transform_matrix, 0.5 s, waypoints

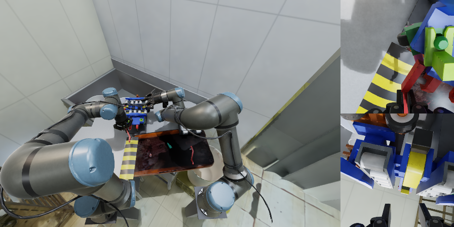R 615 117 218, 9 90 -43, -97 -2 -24, 40. L 421 218 145, -17 -12 -98, 47 -88 2, 9. Camera -92 -51 951, 63 -4 -77, -4 -100 2
right matrix: 0.225 -0.970 0.088 0.615 -0.437 -0.020 0.899 0.117 -0.871 -0.241 -0.428 0.218; gripper: 0.040
left matrix: 0.863 0.475 -0.175 0.421 0.461 -0.880 -0.117 0.218 -0.209 0.020 -0.978 0.145; gripper: 0.009

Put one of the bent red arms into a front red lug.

right matrix: 0.225 -0.970 0.088 0.615 -0.437 -0.020 0.899 0.118 -0.871 -0.241 -0.428 0.218
left matrix: 0.862 0.476 -0.176 0.421 0.462 -0.879 -0.117 0.208 -0.210 0.020 -0.977 0.144; gripper: 0.000
